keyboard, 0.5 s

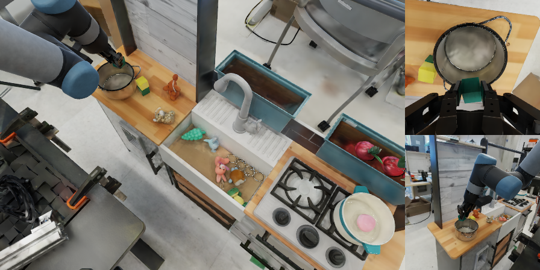R -275 627 577, 13 95 27, -85 -2 52, 28. Camera 741, 1 89 45, 100 -1 0

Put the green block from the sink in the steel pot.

> a1 f58 s1 k1 x28
